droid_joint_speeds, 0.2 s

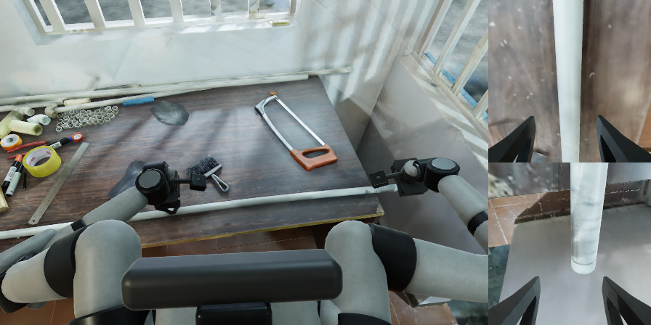R joints 4 84 2 -104 -19 2 -60, 428 -503 40, 21 -14 -97, 98 3 21, 49. L joints -19 55 -38 -132 -45 55 -90, 404 184 52, 2 -1 -100, -100 -9 -2, 50. Camera -94 -7 839, 63 -3 -78, -5 -100 -1

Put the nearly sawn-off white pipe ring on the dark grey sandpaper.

[0.01, 0.04, -0.01, 0.00, 0.01, -0.01, 0.04, 0.46, -0.11, 0.01, -0.11, 0.03, 0.09, 0.04, 0.06, 0.44]
